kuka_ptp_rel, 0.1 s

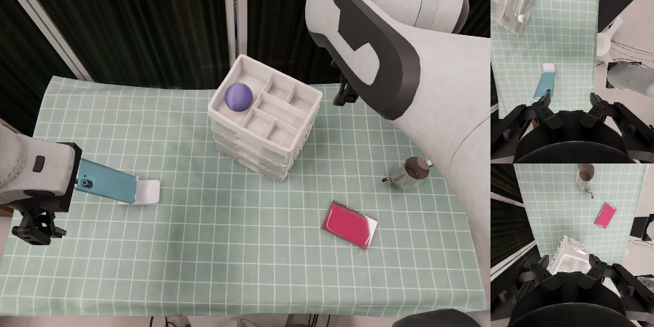R joints 0 6 -3 -110 7 114 43, 577 -249 306, -2 10 -99, -100 5 3, 85. L joints -1 -41 0 -155 0 111 45, 320 245 310, -3 0 -100, -100 1 3, 85. Camera 175 -64 878, 37 0 -93, 1 -100 0

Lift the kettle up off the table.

R: PTP_REL {A1 -1.60, A2 0.18, A3 -1.38, A4 0.38, A5 0.83, A6 -1.30, A7 -4.95}
R: GRIP(85.0)
